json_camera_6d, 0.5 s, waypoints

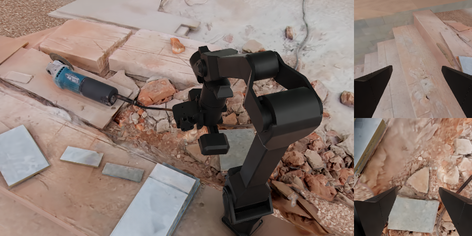R 65 50 839, -11 65 75, -15 -76 63, 73. L -556 159 409, -54 -3 84, 73 -52 45, 86. Camera 696, 0 -64 -77
{"right": {"position": [0.065, 0.050, 0.839], "rotation": [-0.983, 0.045, -0.178, -0.150, -0.760, 0.633], "gripper": 0.073}, "left": {"position": [-0.556, 0.159, 0.409], "rotation": [-0.427, -0.853, -0.301, 0.726, -0.522, 0.448], "gripper": 0.086}}

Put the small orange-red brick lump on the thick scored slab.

{"right": {"position": [0.064, 0.090, 0.887], "rotation": [-0.990, 0.017, -0.142, -0.105, -0.757, 0.645], "gripper": 0.073}, "left": {"position": [-0.556, 0.159, 0.409], "rotation": [-0.426, -0.853, -0.301, 0.726, -0.521, 0.448], "gripper": 0.086}}
